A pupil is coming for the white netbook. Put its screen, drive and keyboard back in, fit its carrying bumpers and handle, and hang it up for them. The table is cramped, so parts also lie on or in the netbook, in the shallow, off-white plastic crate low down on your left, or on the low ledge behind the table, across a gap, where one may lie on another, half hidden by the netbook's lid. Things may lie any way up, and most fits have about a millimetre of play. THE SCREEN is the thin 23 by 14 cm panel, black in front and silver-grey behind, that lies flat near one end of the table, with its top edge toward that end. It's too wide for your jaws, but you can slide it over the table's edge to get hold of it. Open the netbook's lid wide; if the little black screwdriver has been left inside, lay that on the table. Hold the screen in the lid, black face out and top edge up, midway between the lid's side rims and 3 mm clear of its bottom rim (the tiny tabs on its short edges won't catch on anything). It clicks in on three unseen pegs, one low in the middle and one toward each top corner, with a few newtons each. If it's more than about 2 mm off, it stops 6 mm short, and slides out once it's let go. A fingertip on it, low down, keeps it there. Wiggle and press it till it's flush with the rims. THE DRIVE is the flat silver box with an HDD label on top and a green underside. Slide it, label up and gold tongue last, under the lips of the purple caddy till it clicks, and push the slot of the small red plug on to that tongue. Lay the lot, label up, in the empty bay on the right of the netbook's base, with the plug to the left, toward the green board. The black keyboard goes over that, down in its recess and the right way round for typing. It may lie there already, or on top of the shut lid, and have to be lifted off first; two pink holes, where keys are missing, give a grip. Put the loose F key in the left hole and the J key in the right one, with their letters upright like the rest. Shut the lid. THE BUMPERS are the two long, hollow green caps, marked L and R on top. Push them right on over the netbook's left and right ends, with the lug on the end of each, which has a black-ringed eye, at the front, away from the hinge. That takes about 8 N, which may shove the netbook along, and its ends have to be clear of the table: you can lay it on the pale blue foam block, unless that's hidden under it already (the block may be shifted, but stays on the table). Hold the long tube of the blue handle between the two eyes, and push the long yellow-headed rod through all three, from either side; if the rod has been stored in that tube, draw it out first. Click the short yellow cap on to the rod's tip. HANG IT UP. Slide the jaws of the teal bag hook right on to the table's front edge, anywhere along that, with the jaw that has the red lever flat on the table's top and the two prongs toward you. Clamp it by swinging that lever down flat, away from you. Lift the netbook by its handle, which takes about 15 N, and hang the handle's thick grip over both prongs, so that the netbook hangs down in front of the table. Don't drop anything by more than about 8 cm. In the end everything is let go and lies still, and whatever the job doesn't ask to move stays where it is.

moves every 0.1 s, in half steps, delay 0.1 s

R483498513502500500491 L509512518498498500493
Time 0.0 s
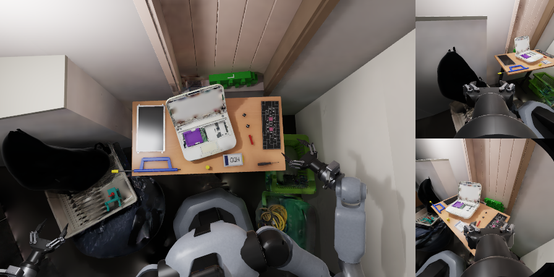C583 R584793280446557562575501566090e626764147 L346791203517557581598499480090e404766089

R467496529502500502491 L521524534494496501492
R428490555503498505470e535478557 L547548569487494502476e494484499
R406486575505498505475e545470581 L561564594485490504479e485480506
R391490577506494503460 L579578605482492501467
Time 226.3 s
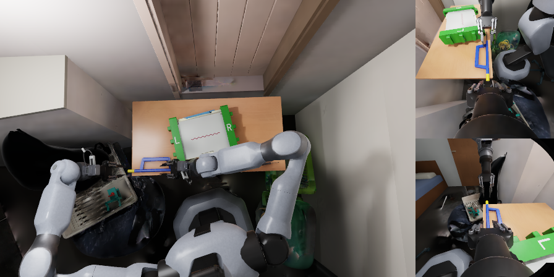C583 R441833253423564497496500600034e574736273 L401833253551586502504500400034e370723172

R499506506
R499502504
R497498504
R497498504
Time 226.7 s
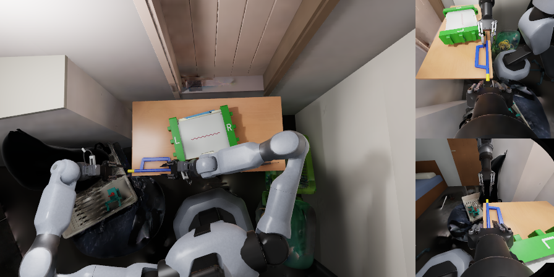C583 R441835253423564497496501600034e573737274 L401833253551586502504500400034e370723172

R497498504
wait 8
R488506500 L510510500
R476512500 L520518499
R470522499 L529530497500502500500
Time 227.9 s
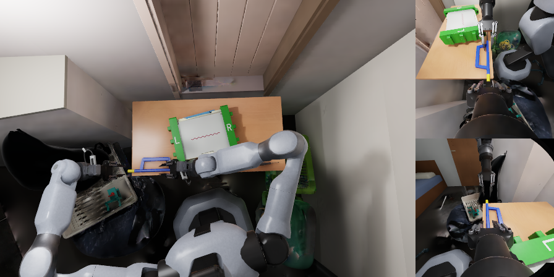C583 R439835254423564497496500600034e572738274 L402834254551586503504501400034e370723173

R469528501 L529536497
R484524501 L517528495
R494514501 L507516495
R500506502 L500508498
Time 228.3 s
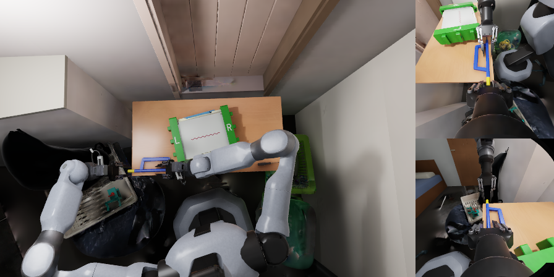C583 R435840254423564497497500600034e566741275 L407839254551586503504501400034e370725175

L498504498
R502502500500500500466 L498502498500502502467
R502502500500500500466 L498500500500502502467
R502502500500500498477 L498500500500500500478
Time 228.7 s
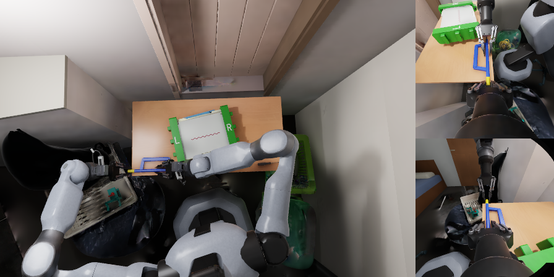C583 R434840254423563497497500600019e566742275 L407840253550586502503501400019e370725175

R502502500500500498487 L498500500500500500487
R502502500500500500487 L498500500500500500487
R502502498500500500487 L498500500500500500487
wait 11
R498490487 L498488486
R497478473 L497478473
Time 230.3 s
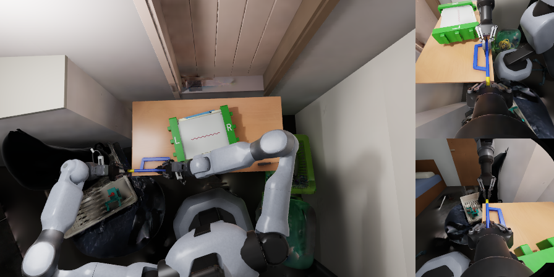C583 R435840253423564498497500600014e566741275 L406840253550586502503501400014e370725174

R493452472500492500490 L496454467500492500490
R490432478502486502490 L498436467500486500490
R488420488502484502490 L501422472502484500490
R488418488500482502490 L502420474502484500490
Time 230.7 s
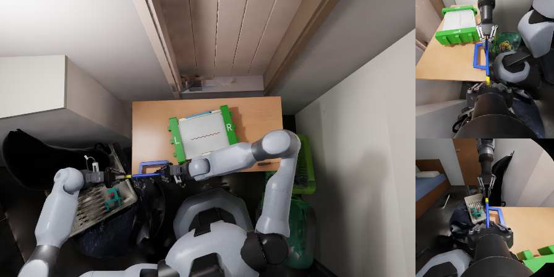C583 R434830247424564491489500599014e567735275 L405829245550587505512499401014e368725160

R481422507502480502490 L497426491504482499490
R476426524502480502490 L493432507504480499490
R480452523502488502490 L486456510504488501490
R487472516502496502490e502498498 L481476507
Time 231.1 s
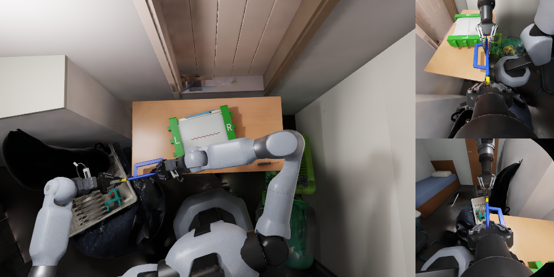C583 R432819249426565482477500597014e568727274 L403818243549586511523500403014e368727148

R513488508e523504496 L478494498
R532490516 L474496500
R552492517 L474498498
R560490518 L474498496
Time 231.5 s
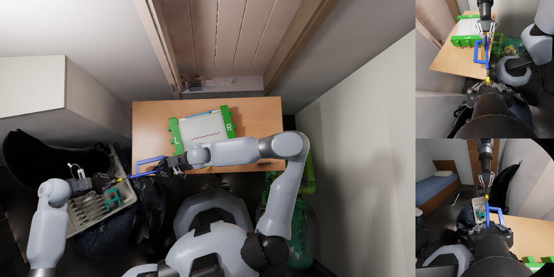C583 R437818251426565482476500597014e573727272 L399816243549586512523501403014e368728146

R562490519 L476498496
R562490517 L476498496
R562488517 L474500496
R562488519 L474500496
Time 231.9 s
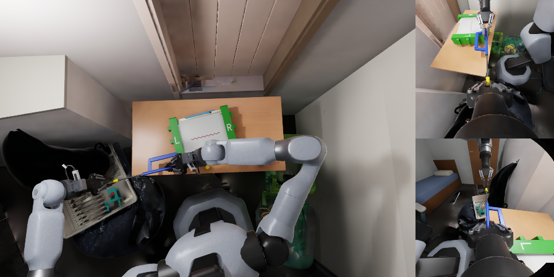C583 R451818255426565482476500597014e586726268 L394816242549586512523501403014e368728145

R561488521 L474500496
R563490521e567508463 L474500496
R563490521e566510461 L475500494
R562490519 L475500494e502488500
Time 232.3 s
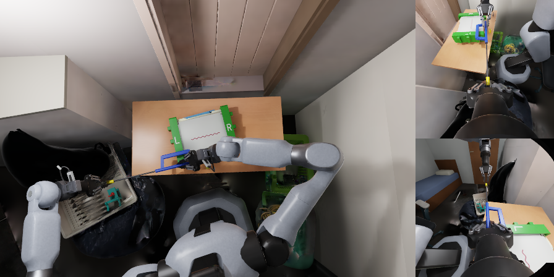C583 R467818259426565481476501597014e601726260 L389816240549586512523501403014e368728144

R561490521 L474498496e502486502
R561490521 L474498496
R563490523 L474498496
R563490523 L476498496
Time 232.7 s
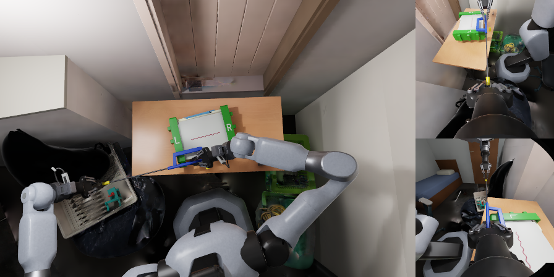C583 R481818262426565481476501597014e613728251 L384816239549586512523501403014e368728144

R563490525503500505490 L484500499
R563492525507500505490 L494500499
R542498515531500509490 L500510498e503484509
R520504501552500515490 L502518500e502482513
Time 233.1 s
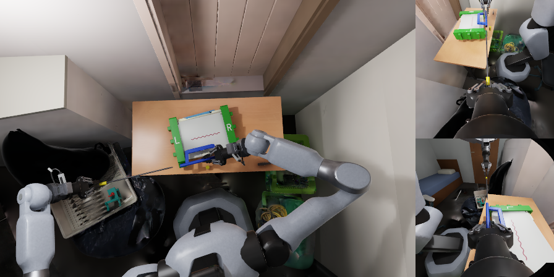C583 R493818265425564485476494597014e622731241 L382816239549586513524501403014e368727145

R508502479558498518490 L502534498
R508502479560498518490 L504548501
R508504477560498518490 L507552495496498499490
R508506477558498518490 L507542497
